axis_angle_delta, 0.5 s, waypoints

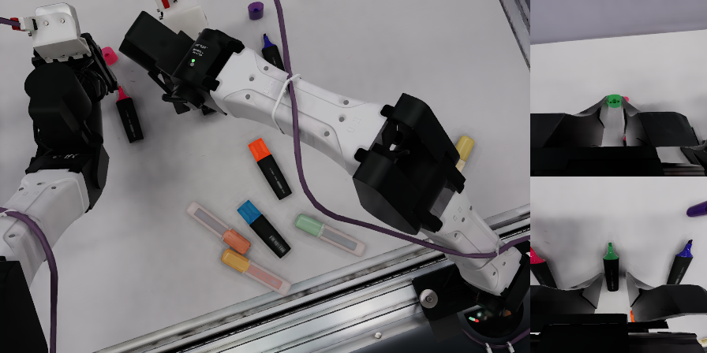R 437 12 17, 45 -1 -89, 0 -100 2, 50. L 539 167 64, 94 -10 -34, -11 -99 0, 26. Camera 174 -1 734, 13 -5 -99, -32 -95 0

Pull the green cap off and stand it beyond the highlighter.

right position: -0.1 0.3 6.0; rotation: 0.52 -0.83 0.20 2.3; gripper: 5.0
left position: 0.0 -0.4 0.2; rotation: -0.42 0.28 -0.86 0.2; gripper: 0.8
